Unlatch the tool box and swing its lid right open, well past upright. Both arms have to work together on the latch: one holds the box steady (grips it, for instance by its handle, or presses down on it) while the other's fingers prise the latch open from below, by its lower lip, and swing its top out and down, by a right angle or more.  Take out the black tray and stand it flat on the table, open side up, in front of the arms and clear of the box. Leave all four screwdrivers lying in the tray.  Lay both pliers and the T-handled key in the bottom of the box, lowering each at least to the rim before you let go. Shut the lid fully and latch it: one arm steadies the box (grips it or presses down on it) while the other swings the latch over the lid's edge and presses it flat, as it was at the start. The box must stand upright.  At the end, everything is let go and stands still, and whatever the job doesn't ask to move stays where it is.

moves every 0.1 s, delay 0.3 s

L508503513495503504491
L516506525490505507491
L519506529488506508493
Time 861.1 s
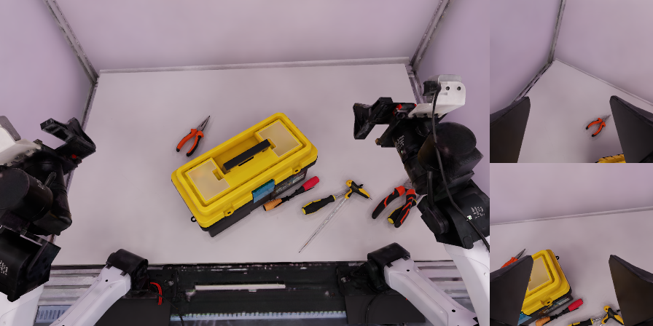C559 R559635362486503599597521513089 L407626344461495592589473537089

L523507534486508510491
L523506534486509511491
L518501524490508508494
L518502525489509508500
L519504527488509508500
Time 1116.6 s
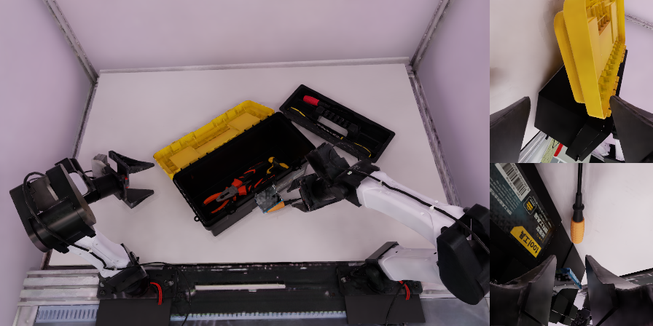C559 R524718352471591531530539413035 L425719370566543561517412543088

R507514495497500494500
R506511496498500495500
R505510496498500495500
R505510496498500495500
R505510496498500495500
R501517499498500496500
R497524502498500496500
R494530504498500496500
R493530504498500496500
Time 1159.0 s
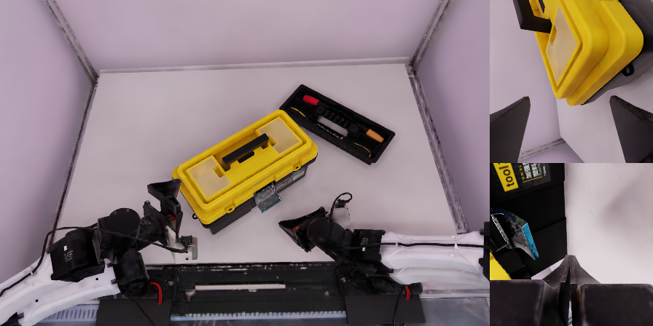C559 R516723336452555568533584456000 L456687337567539563491589455089

L497506496495500501500
L498506495495501501500
L498505495495501501500
L498505495495501500500
L498505496496501500500
L499505496496501500500
L499505496496501500500
L499505495495501501500
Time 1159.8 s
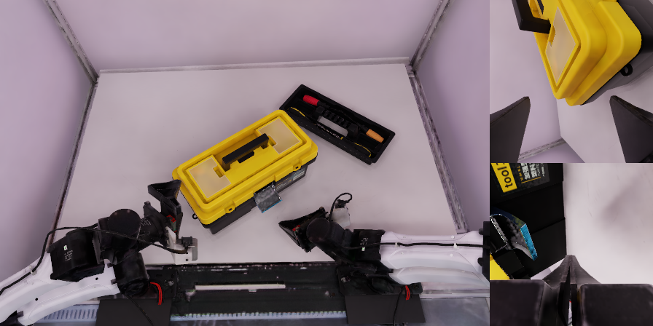C559 R516723336452555568533583456000 L457688336567539563491589455089

L499505495495501501500
L499505495495501501500
L499505495495501501500
L499505496495501501500
L500504496496501500500
L501502497497501500500
L501500497
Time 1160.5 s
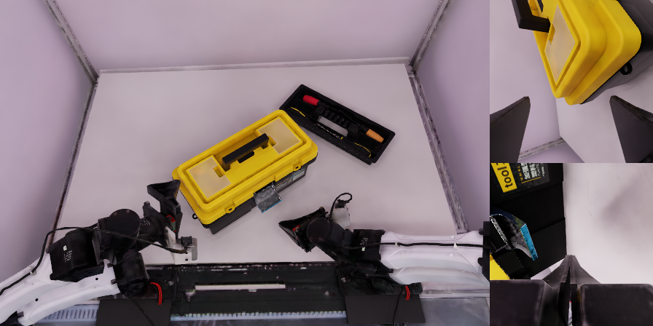C559 R516723336452555568533583456000 L456688336566540563490588454089

L501500497
L501500498
L501499498
L501499498
L502485497494500494500
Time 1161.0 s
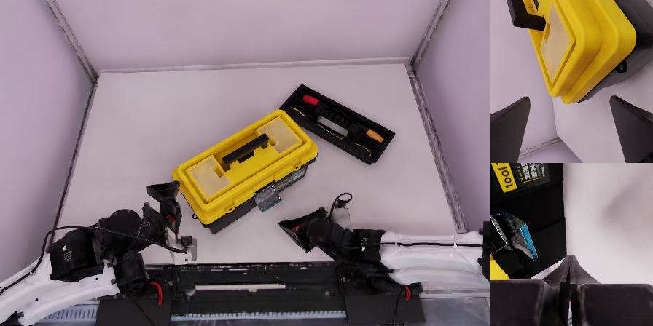C559 R516723336452555568533583456000 L456689336566541563491588452089

L502470497488499488500
L506460500484497483500
L511460502481497480500
L525473503480500480500
L534480505480501478500
L541481510481501476500
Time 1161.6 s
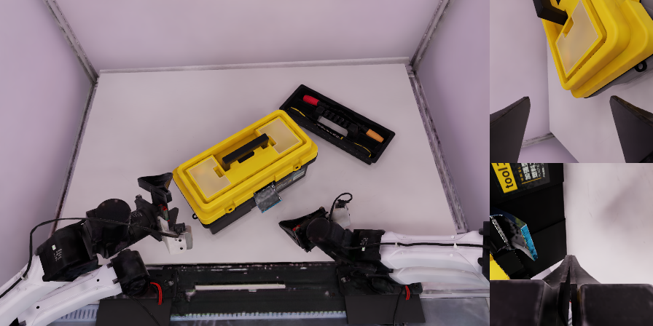C559 R516723336452555568533583456000 L455677338566539564508582443089

L542479515482499474500
L542475520483497472500
L543472522484496471500
L544472523485497471500
L543471525485497471500
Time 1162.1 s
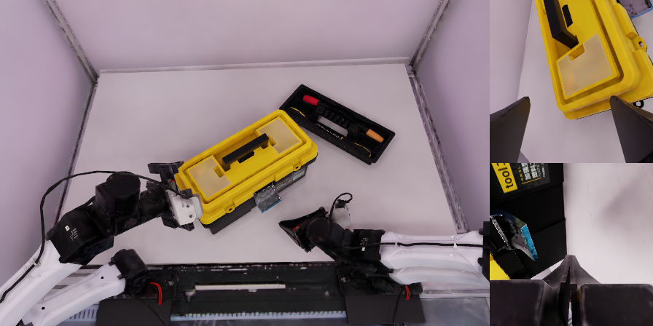C559 R516723336452555568533583456000 L465676344570540559525564427089

L541472527485497471500
L540473528485496471500
L537474526486497472500
L533475523488499474500
L527475520491499477500
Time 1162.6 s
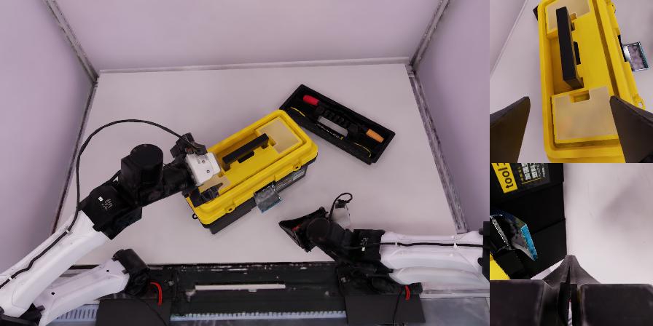C559 R516723336452555568533583456000 L478674354574535557545537419089

L520473513496501482500
L517475510497501484500
L515478509498502486500
L513481510498501488500
L512483509498501489500
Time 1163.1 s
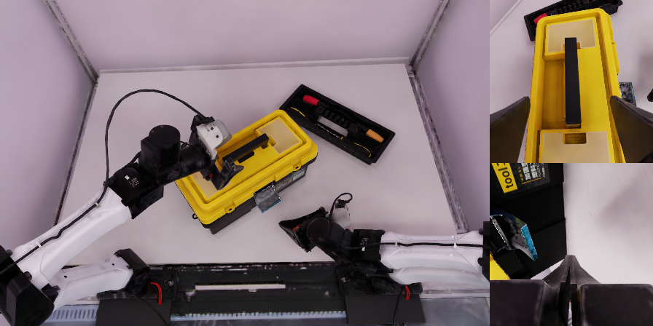C559 R516723336452555568533583456000 L487673362578529556554515417089

L511483508498501490500
L510482508499501490500
L510483508499501490500
L509484508499502491500
L507484505500502493500
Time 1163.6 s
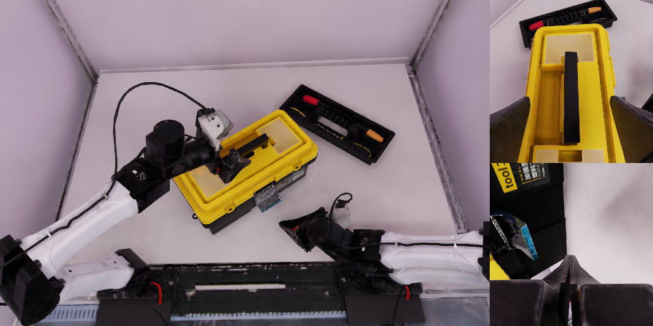C559 R516723336452555568533583456000 L491672365579525556557505418089

L505484503501502494500
L503484501503502495500
L503485501503502496500
L503486501503503496500
L502486500503503496500
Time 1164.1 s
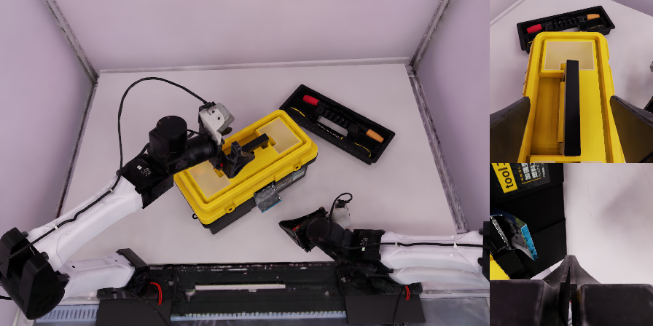C559 R516723336452555568533583456000 L492672367579524556558500418089

L502486500503503496500
L502487501503502497500
L502487501503502497500
L502487501503502497500
L502487501503502497500
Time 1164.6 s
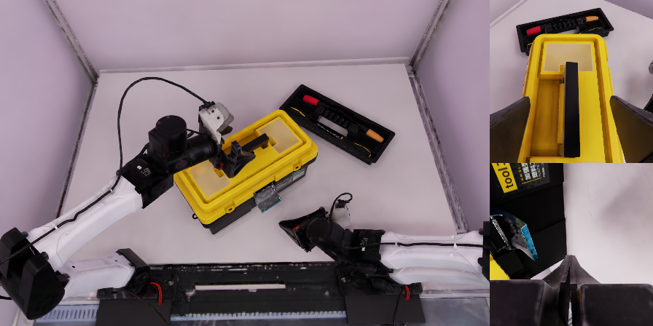C559 R516723336452555568533583456000 L492672367580523556557500418089

L502487501503502497500
L502488501503502497500
L501489501502502497500
L501492501502501498500
L501494500
L501495500
L501495500
L501496500
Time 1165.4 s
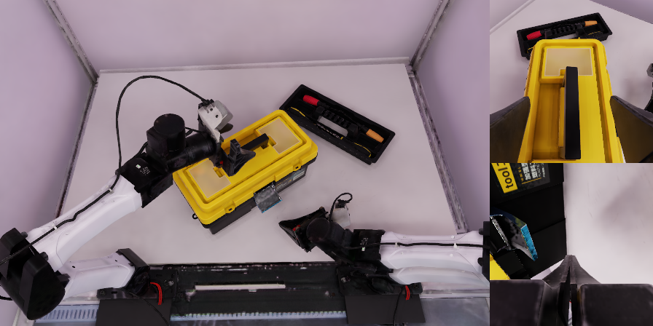C559 R516723336452555568533583456000 L493670367581521555556501417089

L501496500
L501496500
L501496499
L501496500
L501496500
L501496499
L501497499
L501497499
L501497499
R496501505501501501500 L501508498505501502487
R491502510502502502500 L502518497509501505487
R487502514503503503500 L502529496510501506479
R485500517504503503500 L501540495509500507487
R484492519504502505500 L500538497507500505480
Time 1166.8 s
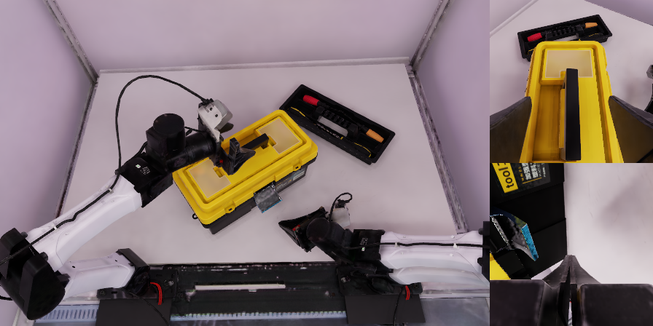C559 R515723337452555568533584456000 L493669368581518556556503417077

R482484520505501507500 L499531499506499503488
R483482517504500507500 L499523501504499502492
R481483514503498506500 L500516500503499502500
R482485512503497506500 L500512499502499502500
R483488511502497505500 L499510499
